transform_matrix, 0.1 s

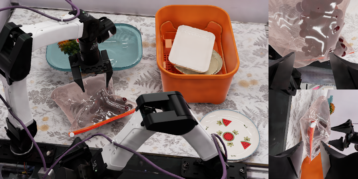R 1 122 83, 75 58 -31, 23 21 95, 36. L 215 104 128, 6 1 -100, 37 -93 2, 71. Camera -694 -139 1145, 66 8 -74, 12 -99 0
right matrix: -0.615 0.229 0.754 0.001 0.788 0.207 0.580 0.122 -0.023 0.951 -0.308 0.083; gripper: 0.036
left matrix: 0.926 0.373 0.065 0.215 0.373 -0.928 0.009 0.104 0.063 0.015 -0.998 0.128; gripper: 0.071

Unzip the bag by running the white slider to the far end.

right matrix: -0.596 0.212 0.775 0.002 0.803 0.157 0.574 0.127 0.000 0.965 -0.264 0.082; gripper: 0.035
left matrix: 0.927 0.373 0.045 0.209 0.372 -0.928 0.026 0.104 0.052 -0.008 -0.999 0.113; gripper: 0.069
